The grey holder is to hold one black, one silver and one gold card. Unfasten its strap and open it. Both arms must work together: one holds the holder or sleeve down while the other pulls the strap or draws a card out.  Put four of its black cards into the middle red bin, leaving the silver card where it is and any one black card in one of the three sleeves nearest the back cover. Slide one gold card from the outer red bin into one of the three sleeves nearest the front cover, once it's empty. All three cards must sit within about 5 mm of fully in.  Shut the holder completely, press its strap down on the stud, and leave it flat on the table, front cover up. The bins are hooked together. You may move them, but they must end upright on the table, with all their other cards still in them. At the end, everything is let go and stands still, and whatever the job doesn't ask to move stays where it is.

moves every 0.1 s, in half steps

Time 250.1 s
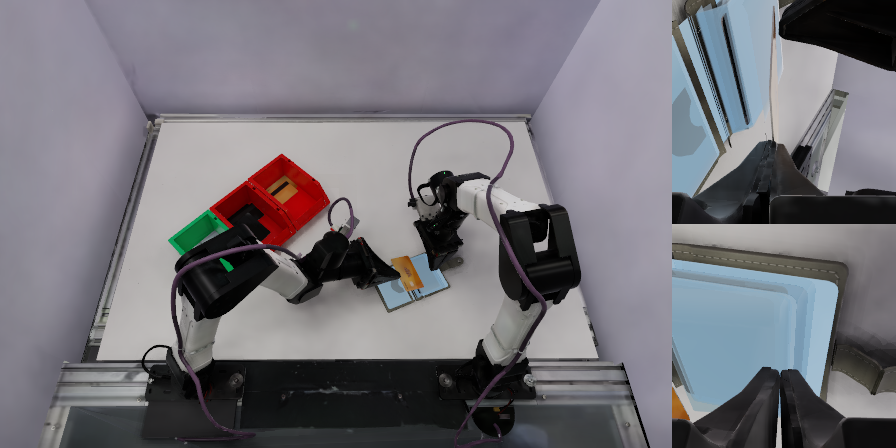C559 R561735356484598493592518535000 L538725347588535533534406509000

R501520490 L497528497496498505500
R501520490 L498520499
R501520490 L498510499
R501520490 L496510499
R501520490 L496510499
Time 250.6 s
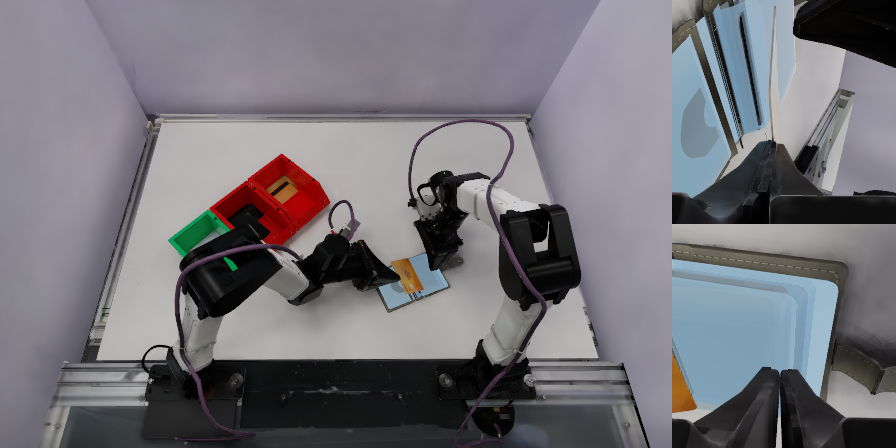C559 R561735356484598493592518535000 L538727347588535532534406509000

R501520490 L496508499
R501520490 L496508501
R501520490 L496508501
R503520490 L496508499
R501520490 L496508501
R501520490 L496508499
R501520490 L496506499
R501520490 L496506499
R503520490 L496506499
R501520490 L496506499
R501520490 L496506499
R501520490 L496506499
R501520490 L496506499
R501520490 L496506499
R501520490 L496506499
R501520490 L496506499
R503520490 L494508498
R501520490 L492510498
R501520490 L493512496497500503500
R501520490 L491512495
R501520490 L493510496
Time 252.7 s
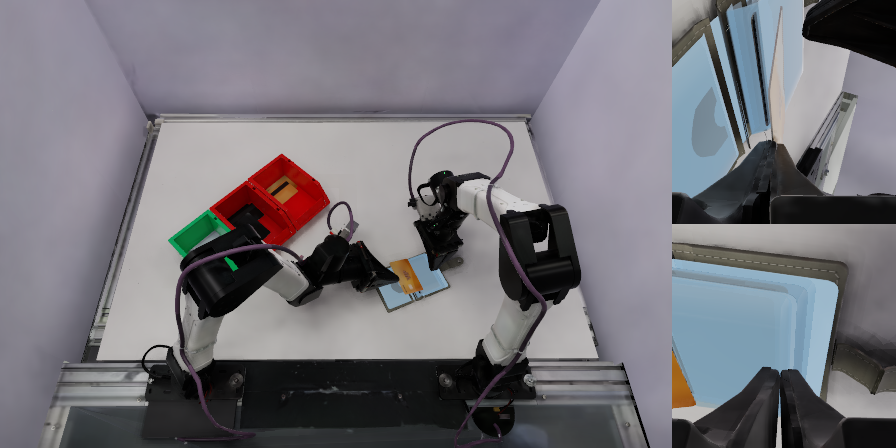C559 R561735356484598493592518535000 L538728347587536533535407510001

R501520490 L493510496
R501520490 L495508494
R501520490 L497506495
R503520490 L497506495
R501520490 L497504497
R501520490 L497504497
R501520490 L499504496
R501520490 L499502496
R501520490 L501502496
R501520490
R503520490
R503520490
R501520490
R501520490
R501520490 L498496499
R501520490 L498494499503500497500
R501520490 L496492499504500495500
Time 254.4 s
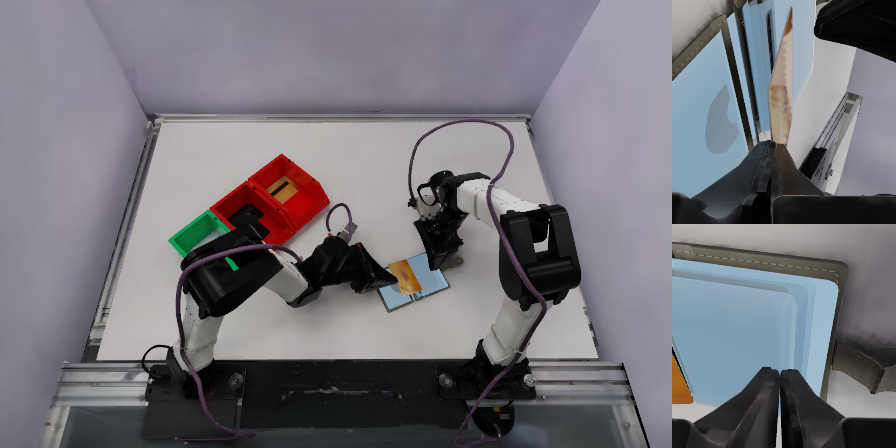C559 R561735356484598493592518535000 L537729346587537533536407511001

R501520490 L494488498506500494500
R501520490 L497488501506500494500
R501520490 L503482503506500494500
R501520490 L508474509507500490500
R501520490 L508474507507500490500
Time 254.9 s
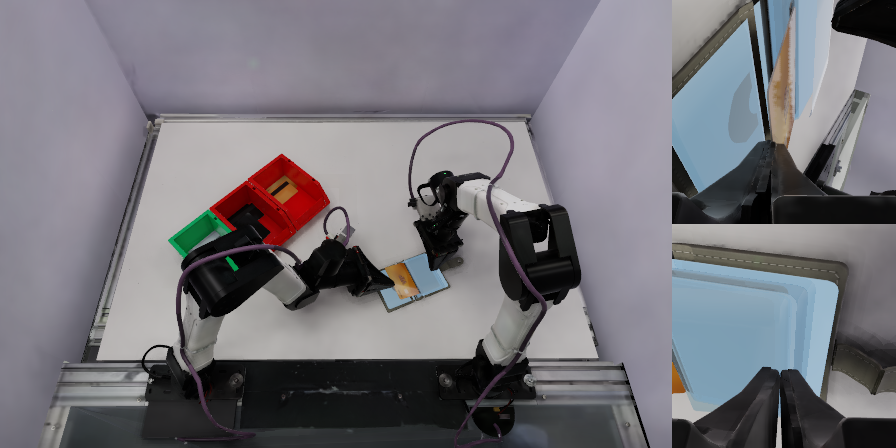C559 R561735356484598493592518535000 L535731345586539533537408512001

R501520490 L508474509507500490500
R503520490 L508474509507500492500
R503520490 L508474507507500492500
R501520490 L508474507507500492500
R501520490 L508476507505500491500
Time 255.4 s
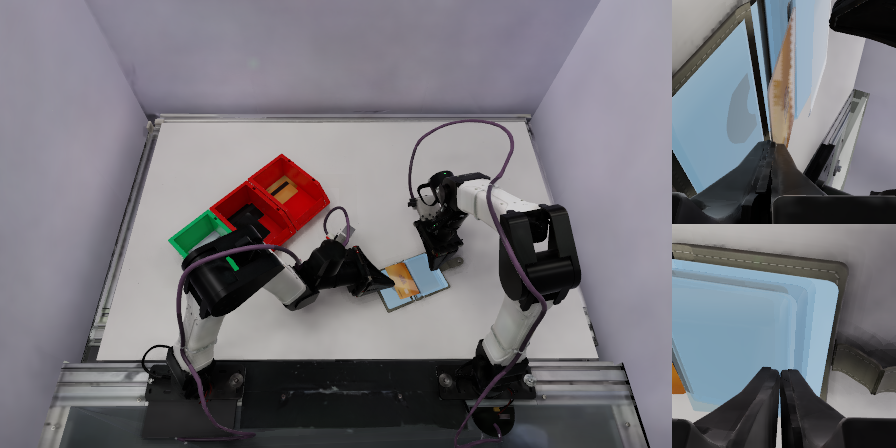C559 R561735356484598493592518535000 L535731345586538533537408511001

R501520490 L508476507505500491500
R501520490 L506480506504500493500
R501520490 L505484504
R501520490 L503490503
R501520490 L501492503
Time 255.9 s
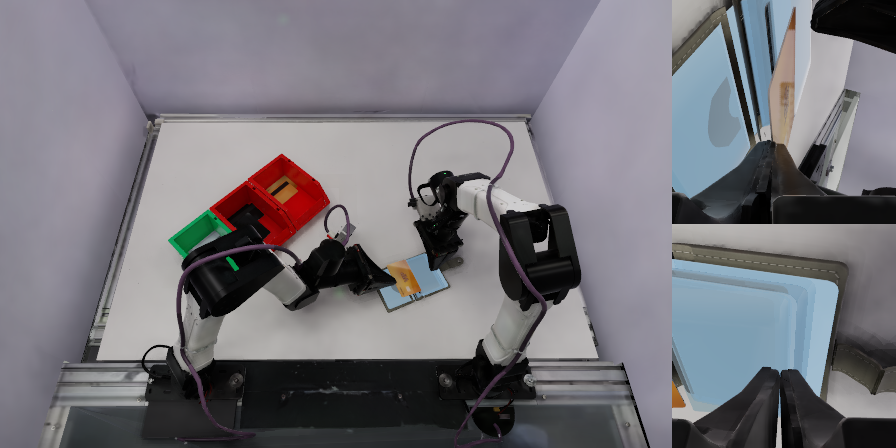C559 R561735356484598493592518535000 L536729346588535534534406509001

R501520490 L501494503
R501520490 L501494503
R503520490 L501494503
R503520490 L501496503
R501520490 L501494503
R501520490 L501494503
R501520490 L501496503
R501520490 L502496501
R501520490 L502496501
R501520490 L502496501
R501520490 L502496501
R501520490 L502498501498500499500
R501520490 L502502501496498501500
R503520490 L501506498494498500500
R503520490 L501510498491498501500
R501520490 L501514498491498501500
R501520490 L501518498491498503500
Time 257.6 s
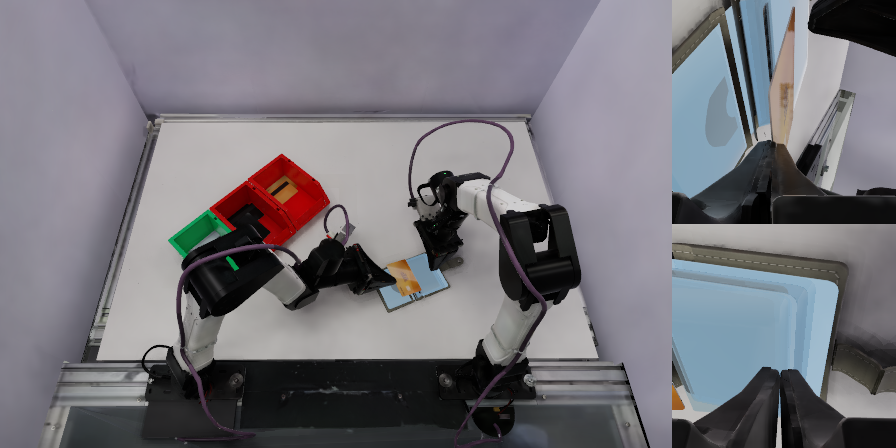C559 R561735356484598493592518535000 L536729346588535534533406511001

R501520490 L501518498491498503500
R501520490 L501518498492498504500
R501520490 L501518498492498504500
R501520490 L501518498494500505500
R501520490 L499518497494500505500
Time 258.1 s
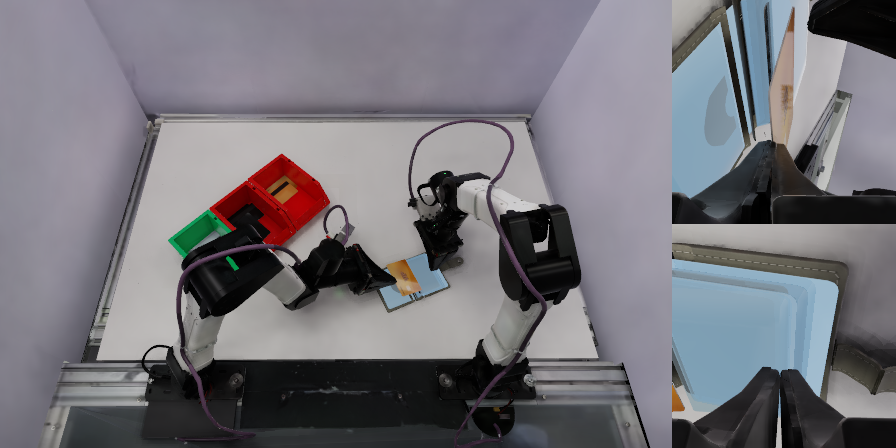C559 R561735356484598493592518535000 L536729346588535534533406512001

R501520490 L501518498495500503500
R501520490 L501516498
R503520490 L499516497
R503520490 L499512497
R501520490 L499506497
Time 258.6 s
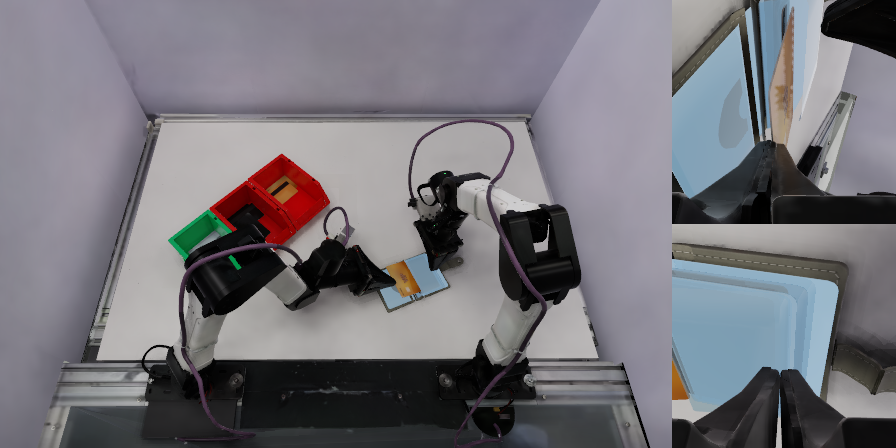C559 R561735356484598493592518535000 L536731346587536533534407514001

R501520490
R501520490
R501520490
R501520490 L504500501
R501520490 L506498502
R501520490 L509498505
R501520490 L511500505
R501520490 L511504505
R503520490 L511506504
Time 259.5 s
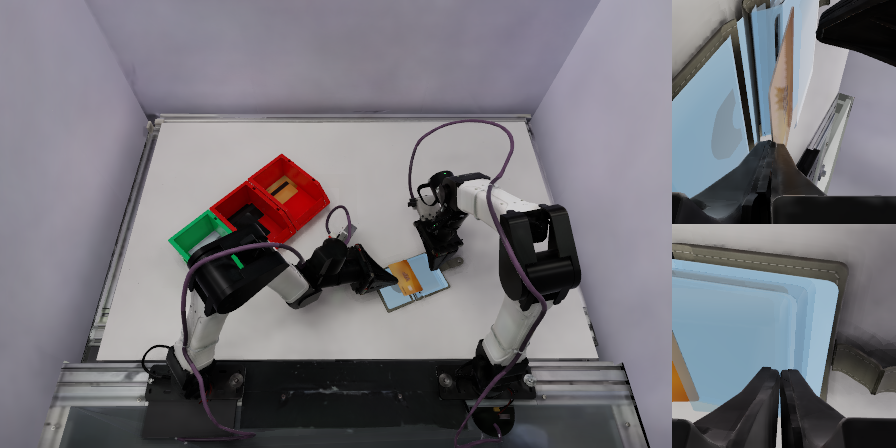C559 R561735356484598493592518535000 L538731347587536533533407514001

R503520490 L508506500
R501520490 L504506499
R501520490 L501506498
R501520490 L498506499
R501520490 L500506500
R501520490 L498506499
R501520490 L498506499
R501520490 L498506499
R501520490 L497506501
R501520490 L497506501
R501520490 L498506499
R503520490 L498506499
R503520490 L498506499
R501520490 L506508502502500501500
R501520490 L513510504502502501500
R501520490 L520512504
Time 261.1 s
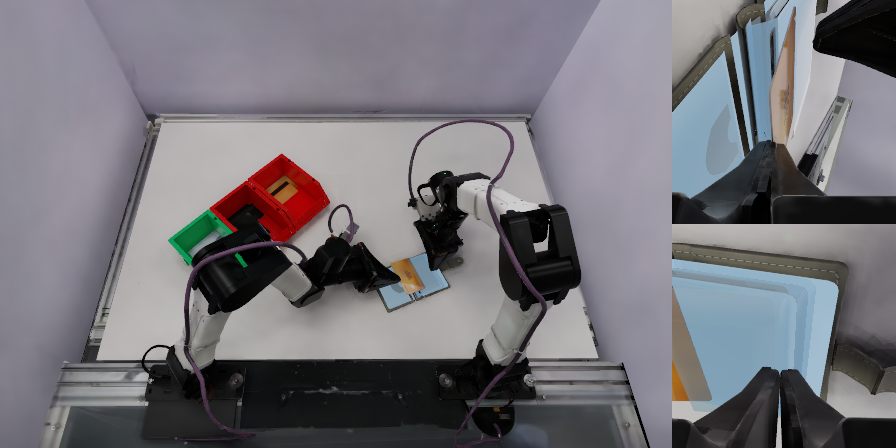C559 R561735356484598493592518535000 L539731348588535533532406514001

R501520490 L520512502504504501500
R501520490 L521512500
R501520490 L521512500
R501520490 L515510500
R501520490 L513508500
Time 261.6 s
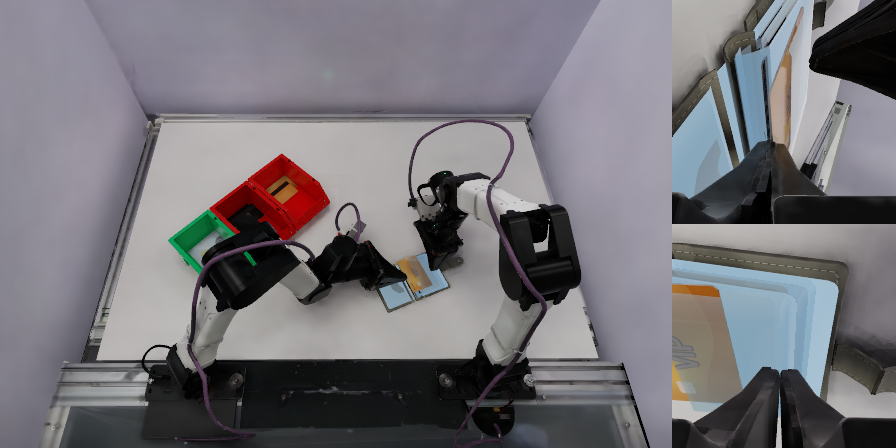C559 R561735356484598493592518535000 L543732350588534533532406513001

R501520490 L513508500
R503520490 L513510500
R503520490 L515510500
R501520490 L515510500
R501520490 L515510500
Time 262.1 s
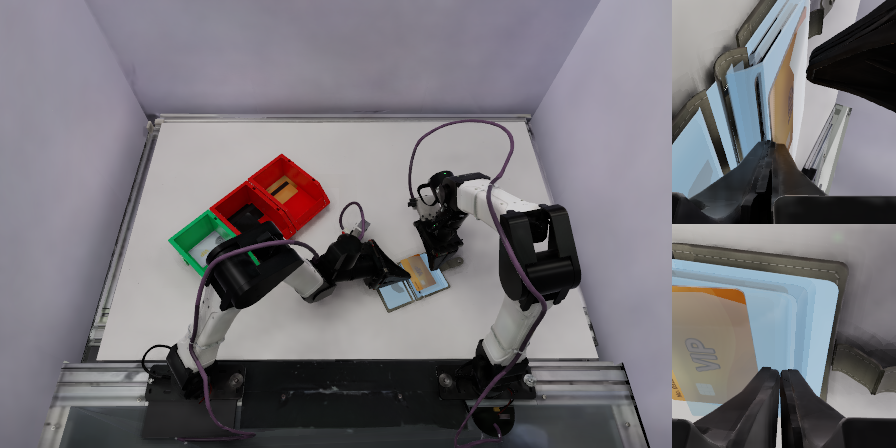C559 R561735356484598493592518535000 L546733350588534532532406513001

R501520490 L511510499
R501520490 L507508498
R501520490 L504506499
R501520490 L504506499
R501520490 L504506499
R501520490 L503506499
R501520490 L503506499
R501520490 L503506499
R501520490 L503506499
R501520490 L503506499
R503520490 L503506499
R501520490 L503504499
R501520490 L503504499
R501520490 L499504497
R501520490 L497502495502504501500
R501520490 L494500494502508501500
R501520490 L492498493502510501500
R501520490 L488498492501512503500
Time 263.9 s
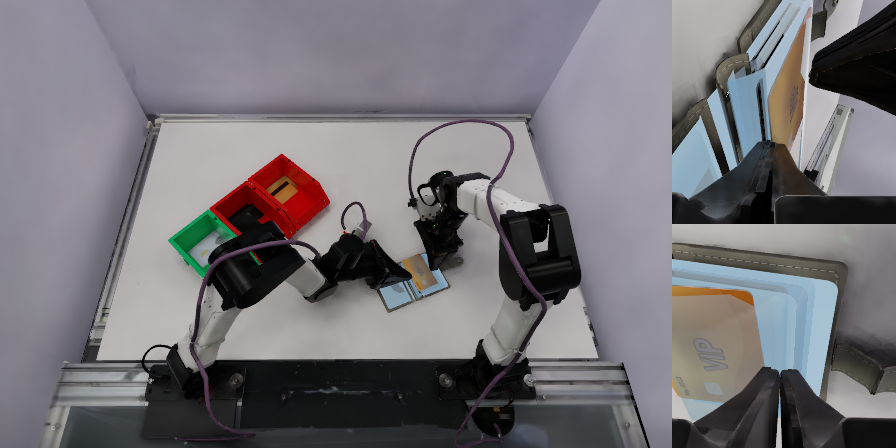C559 R561735356484598493592518535000 L546733351588535532532406512001

R501520490 L487496490501514503500
R501520490 L488496486502514501500
R501520490 L488496486502514501500
R501520490 L488496486502512501500
R501520490 L490496486502510501500
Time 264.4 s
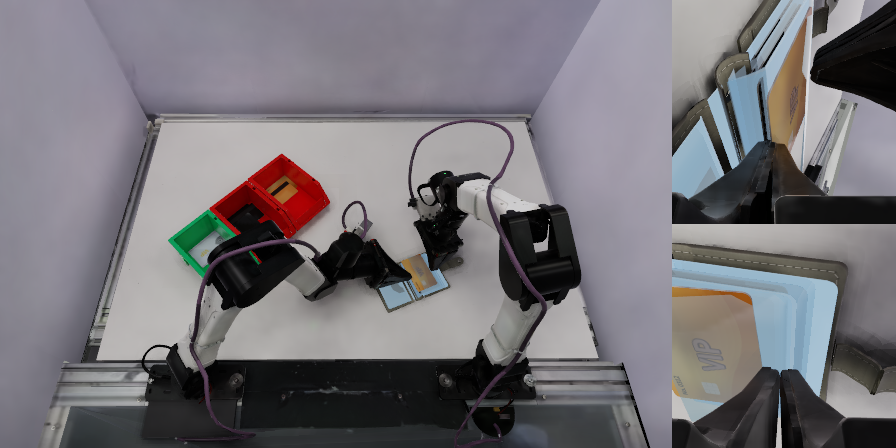C559 R561735356484598493592518535000 L546733350589535530533406511001

R501520490 L490496486502510501500
R501520490 L489496488502510501500
R501520490 L489496488500508500500
R501520490 L491496489500506500500
R501520490 L492496493
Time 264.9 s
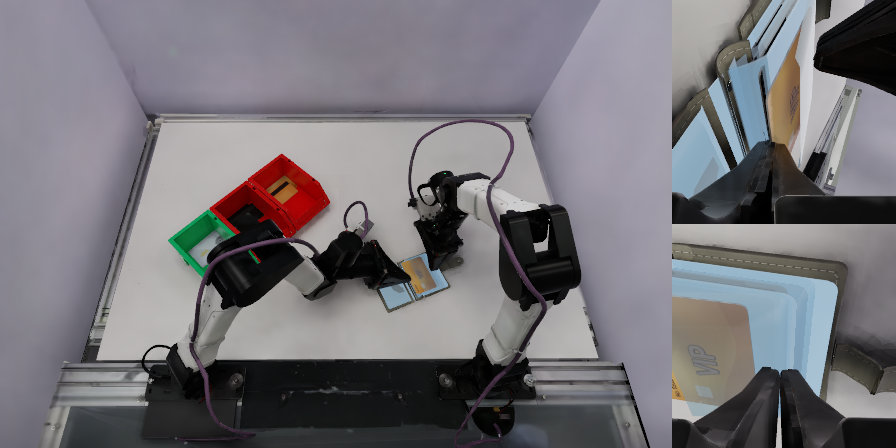C559 R561735356484598493592518535000 L545733349590535526533406510001

R501520490 L492496498
R501520490 L495496503
R501520490 L497496501
R501520490 L499496502
R501520490 L501496503
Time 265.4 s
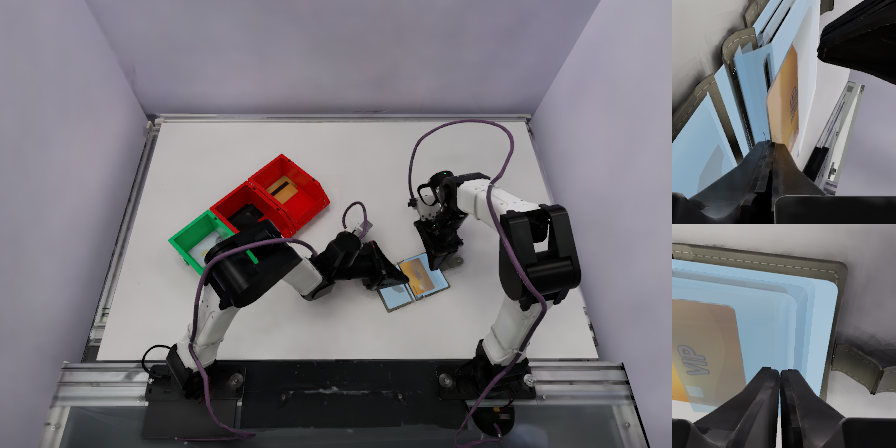C559 R561735356484598493592518535000 L544733348590535525534406510001

R501520490 L501496504
R501520490 L503496505
R501520490 L503496503
R501520490 L503496503
R501520490 L503496505
R501520490 L503496505
R501520490 L502498507
R501520490 L501502511
R501520490 L501500511
R501520490 L501500509
R501520490 L501500511
R501520490 L501500511
R501520490 L501500511
R501520490 L501500511
R501520490 L501500509
R501520490 L502500507
R501520490 L503500505
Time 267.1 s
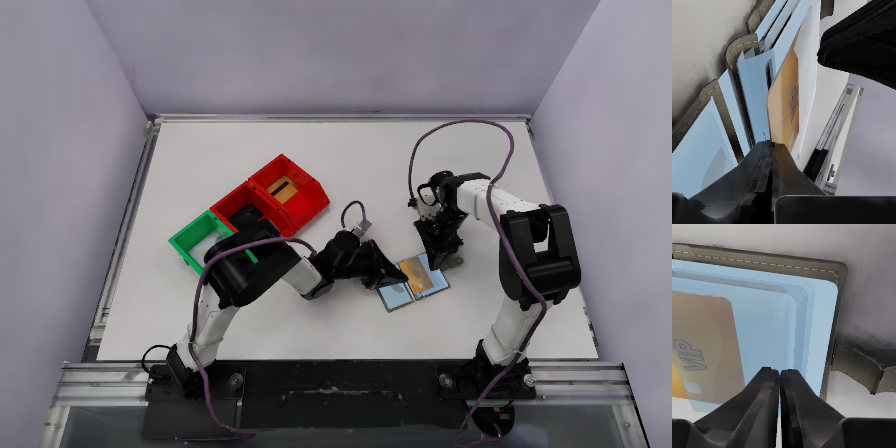C559 R561735356484598493592518535000 L544733349590535526534406510001

R501520490 L503500503
R501520490 L505500504
R501520490 L506500502
R501520490 L504500501
R501520490
R501520490
R501520490
R501520490 L504504499500502500500
R501520490 L507506498500504500500
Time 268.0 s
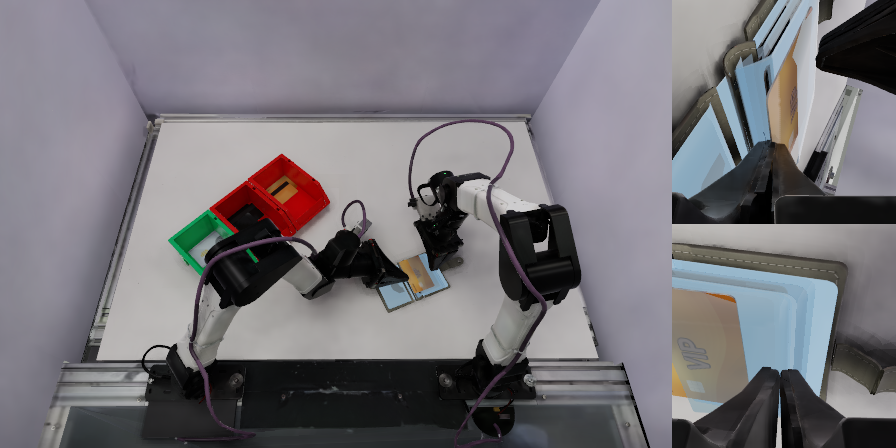C559 R561735356484598493592518535000 L544733350590535526534406510001

R501520490 L511506499
R501520490 L513506500
R501520490 L515506500
R501520490 L516506501
R501520490 L513504500
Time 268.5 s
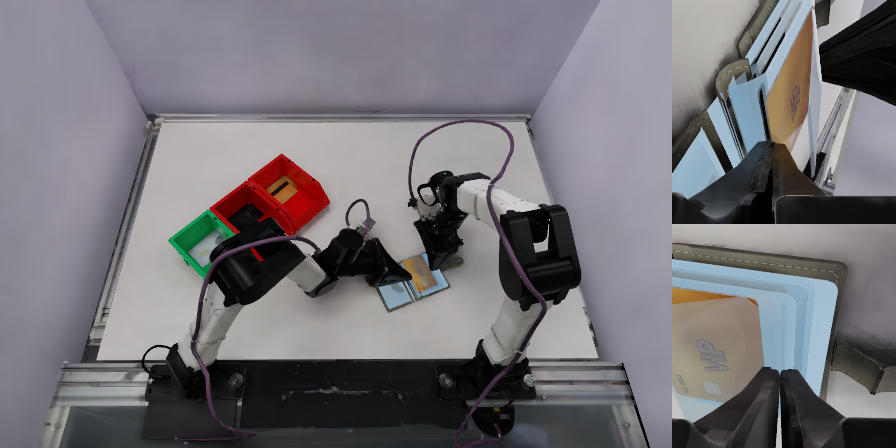C559 R561735356484598493592517535000 L546734350591534524533406509001

R501520490 L509504499
R501520490 L506504500
R501520490 L506504500
R501520490 L506504500
R501520490 L506504502
R501520490 L504504501
